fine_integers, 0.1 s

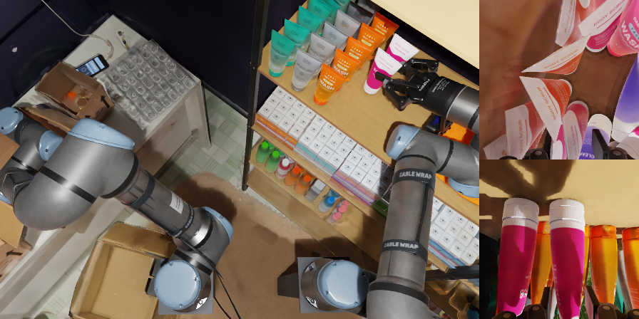R 460 -281 656, 65 67 -36, -73 68 -6, 37. L 399 646 145, -10 -10 -99, 16 98 -12, 41. Camera -12 64 1463, 31 -1 -95, -1 -100 1
45953,-28100,65574,-8233,17844,4831,3666,39895,64555,14528,-2499,-30310,1706,4071

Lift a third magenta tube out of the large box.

44048,-29947,66061,-8236,17851,4819,3724,40098,64634,14442,-2436,-30301,534,16
